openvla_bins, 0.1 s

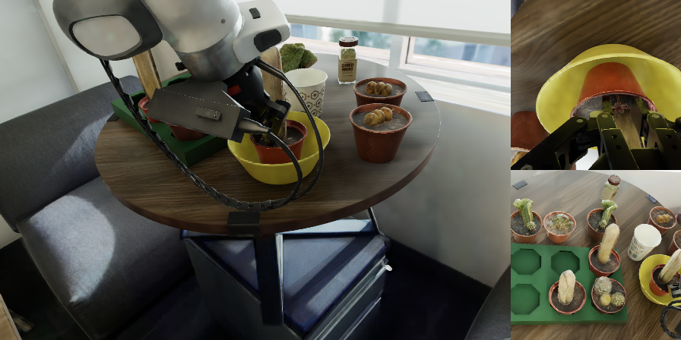R 14 -56 567, 34 49 80, -82 -26 51, 25. Camera 379, -11 -80 -59

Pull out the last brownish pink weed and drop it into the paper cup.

128 128 128 128 128 128 74
